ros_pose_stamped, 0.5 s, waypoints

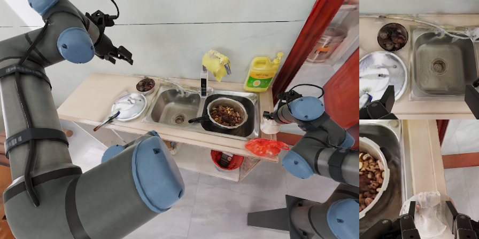R 413 -260 917, 50 -4 -87, -8 -100 0, 39. L 370 454 1232, 47 -2 -88, 0 -100 2, 87. Camera -106 9 1573, 52 26 -81, 27 -95 -13
right_pose: {position: {x: 0.4131, y: -0.2602, z: 0.9168}, orientation: {x: 0.965, y: -0.041, z: 0.258, w: 0.011}}
right_gripper: {position: 0.0392}
left_pose: {position: {x: 0.3696, y: 0.4537, z: 1.2322}, orientation: {x: 0.970, y: 0.000, z: 0.242, w: 0.009}}
left_gripper: {position: 0.0869}

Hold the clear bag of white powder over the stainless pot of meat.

right_pose: {position: {x: 0.5019, y: -0.1044, z: 0.9161}, orientation: {x: 0.939, y: 0.033, z: 0.342, w: -0.013}}
right_gripper: {position: 0.0004}
left_gripper: {position: 0.0876}
